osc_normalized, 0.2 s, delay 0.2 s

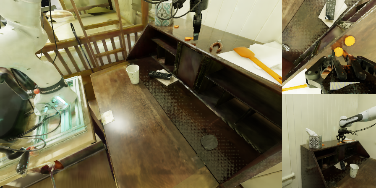R 750 -196 284, 10 -10 -99, 70 72 0, 30. Camera 238 -633 526, 25 65 -72, 89 -45 -8

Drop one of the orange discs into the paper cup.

[-0.121, 0.066, -0.022, 0.011, 0.014, 0.033, 0.99]
